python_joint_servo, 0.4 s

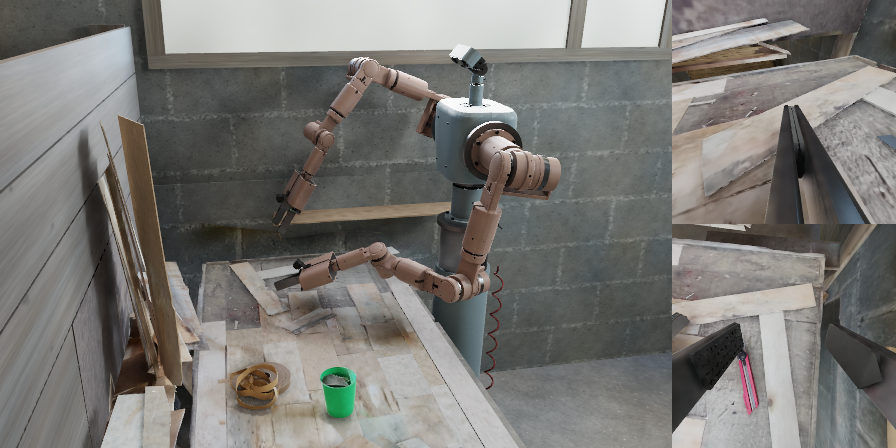R joints 21 100 98 71 -23 10 23, 597 -152 166, 50 9 -86, 18 -98 0, 82. L joints -99 -98 149 -78 57 51 -70, 604 78 51, 90 -18 -40, -21 -98 -2, 0. Camera 600 1777 870, -9 -93 -34, -100 10 0
right.servo_j([0.370, 1.754, 1.708, 1.236, -0.410, 0.182, 0.405])
right.gripper.move(0.082)
left.servo_j([-1.722, -1.705, 2.609, -1.356, 0.991, 0.895, -1.228])
left.gripper.move(0.000)

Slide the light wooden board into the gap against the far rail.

left.servo_j([-1.671, -1.757, 2.618, -1.357, 1.102, 0.915, -1.271])
